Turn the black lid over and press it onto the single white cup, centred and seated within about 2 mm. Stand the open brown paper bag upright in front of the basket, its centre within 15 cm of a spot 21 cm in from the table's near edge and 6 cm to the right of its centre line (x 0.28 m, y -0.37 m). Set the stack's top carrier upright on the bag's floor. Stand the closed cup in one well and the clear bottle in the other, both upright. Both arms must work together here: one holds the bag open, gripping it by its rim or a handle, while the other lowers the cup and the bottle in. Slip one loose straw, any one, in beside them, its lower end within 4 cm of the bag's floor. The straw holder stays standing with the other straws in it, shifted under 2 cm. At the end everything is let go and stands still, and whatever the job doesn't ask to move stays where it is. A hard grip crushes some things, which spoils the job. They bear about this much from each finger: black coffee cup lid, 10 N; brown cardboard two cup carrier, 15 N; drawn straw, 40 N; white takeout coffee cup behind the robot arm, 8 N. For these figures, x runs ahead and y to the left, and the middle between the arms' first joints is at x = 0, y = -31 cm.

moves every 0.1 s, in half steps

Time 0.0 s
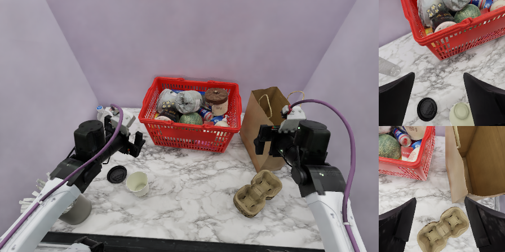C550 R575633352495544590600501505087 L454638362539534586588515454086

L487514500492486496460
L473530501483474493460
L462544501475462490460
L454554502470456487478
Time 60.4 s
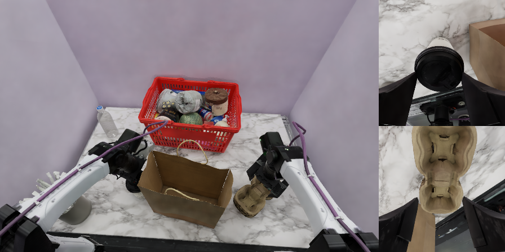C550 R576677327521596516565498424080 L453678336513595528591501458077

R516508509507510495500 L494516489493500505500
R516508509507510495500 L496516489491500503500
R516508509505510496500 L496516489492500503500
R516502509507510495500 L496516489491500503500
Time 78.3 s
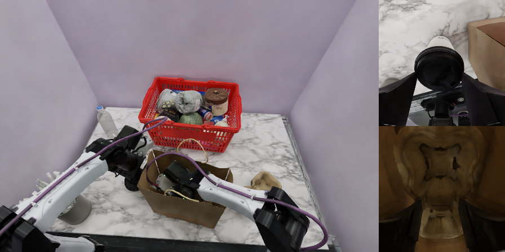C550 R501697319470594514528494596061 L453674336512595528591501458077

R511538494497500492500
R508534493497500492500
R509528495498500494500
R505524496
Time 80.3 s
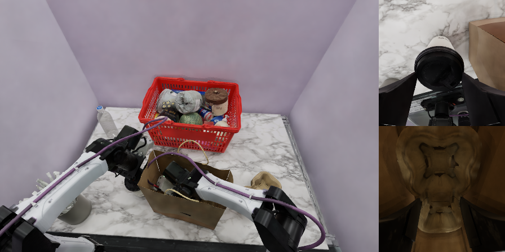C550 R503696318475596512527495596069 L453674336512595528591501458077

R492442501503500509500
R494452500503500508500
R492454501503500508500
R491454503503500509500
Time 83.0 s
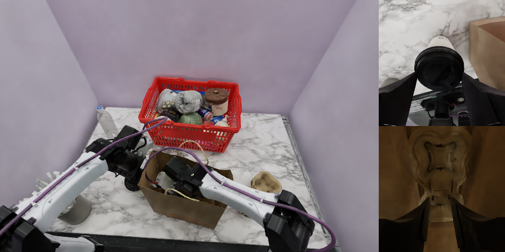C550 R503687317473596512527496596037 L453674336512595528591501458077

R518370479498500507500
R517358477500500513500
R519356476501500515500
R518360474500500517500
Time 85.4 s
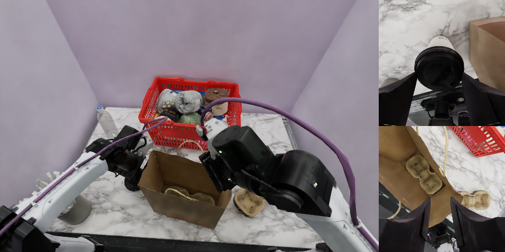C550 R524618314466571562582489556036 L453674336512595528591501458077

R561500506518564504500
R564500507521566505500
R562498508524566506500
R561498506526564508500
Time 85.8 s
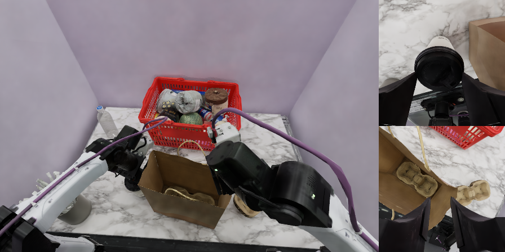C550 R528620314482566573593488534036 L453674336512595528591501458077

R561498506527564510500
R561498506527562511500
R560498506528560513500
R551504507527554516500
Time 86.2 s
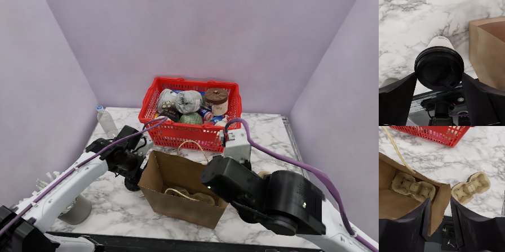C550 R533622314497560580599491510036 L453674336512595528591501458077

R544508505527548516500
R539508503522538513500
R537506502520530508500
R535502502517524505500
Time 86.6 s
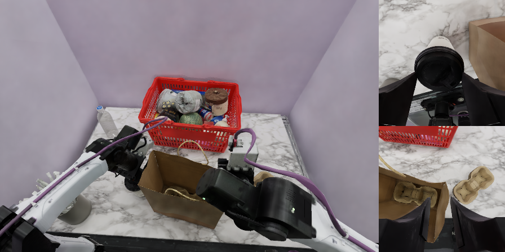C550 R534626314506556583600497495036 L453674336512595528591501458077

R535504502515518501500
R535504502513516500500
R534504501513514500500
R530498502513512500500
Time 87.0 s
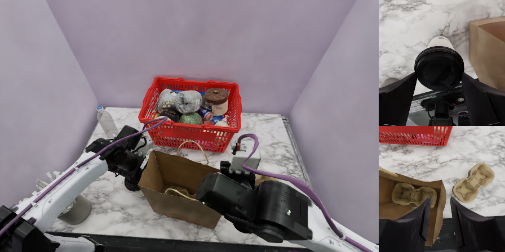C550 R536629314509556582600499491036 L453674336512595528591501458077

R527494505513512500500
R524488506514510497500
R524488506514508497500
R524488506513508495500
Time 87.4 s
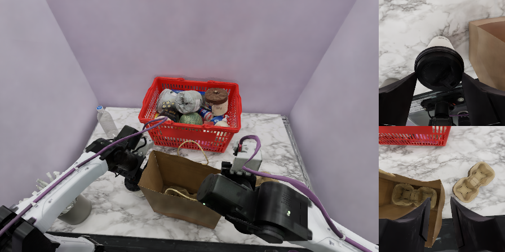C550 R537629314510556583599499489036 L453674336512595528591501458077

R523488505513508495500
R518486504512506498500
R516490503509504497500
R513494502505502496500
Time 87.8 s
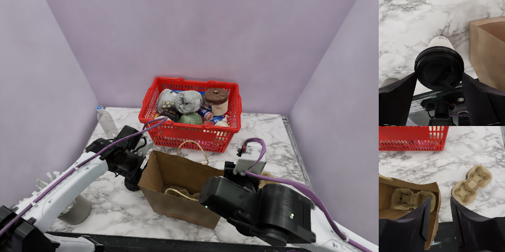C550 R538628314511552585599500487036 L453674336512595528591501458077

R507498502
hold
hold
hold
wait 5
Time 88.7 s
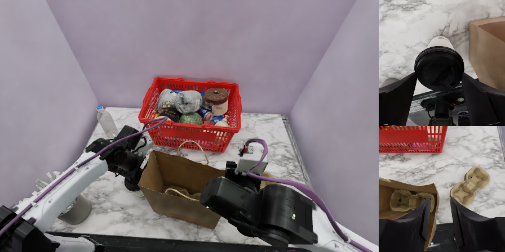C550 R539627314512550586599499486036 L453674336512595528591501458077

hold
hold
hold
R494516500
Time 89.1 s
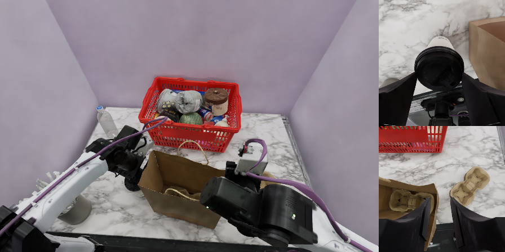C550 R539627314512550586599499486036 L453674336512595528591501458077

R489526500
R485530501
R482520502501500508500
R482512502504500511500
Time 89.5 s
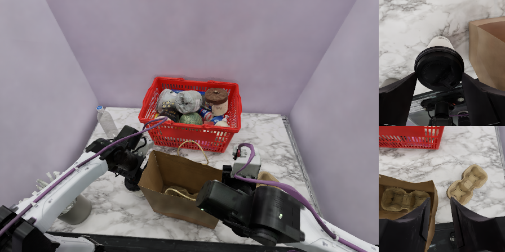C550 R540633314515551584599493486036 L453674336512595528591501458077

R484510502504500511500
R485510501505500513500
R488508502505502513500
R490506501505502515500
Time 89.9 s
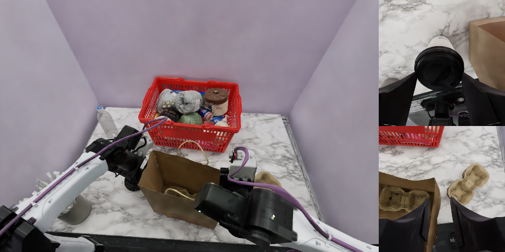C550 R539636314516552584599492487036 L453674336512595528591501458077

R490500501505502515500
R490494501505502515500
R490490501505502515500
R490488501505502513500
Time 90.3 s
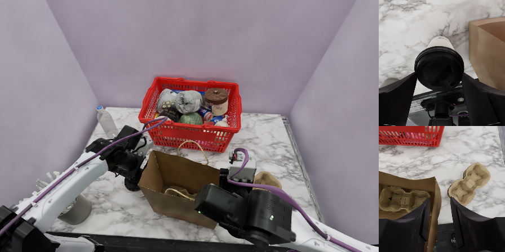C550 R539637314516552584599492486036 L453674336512595528591501458077

R492488501505502513500
R492490501505500513500
R492490501504500511500
R494490500503500509500
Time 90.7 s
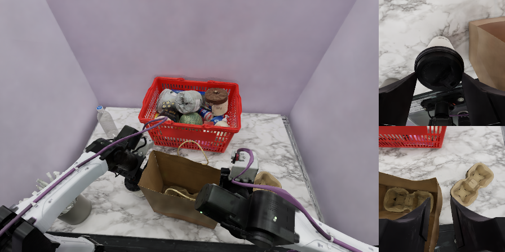C550 R538636314513551585599497486036 L453674336512595528591501458077

R496496499
hold
hold
hold
